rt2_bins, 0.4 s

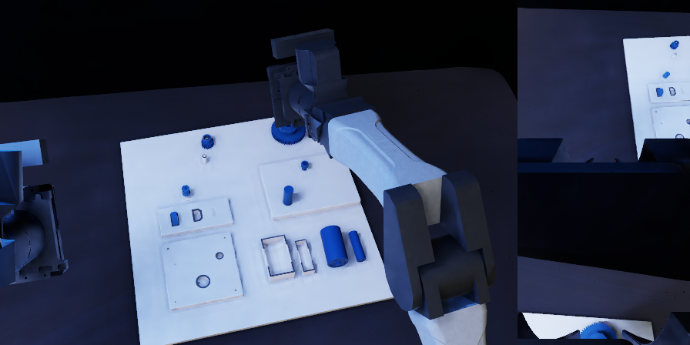R 649 -155 69, 84 11 -54, 13 -99 0, 47. L 346 210 190, 63 1 -78, 2 -100 0, 23. Camera -3 3 823, 57 -9 -82, -15 -99 0

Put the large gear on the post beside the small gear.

0 128 128 128 127 128 128 95 128 128 128 128 128 128 177
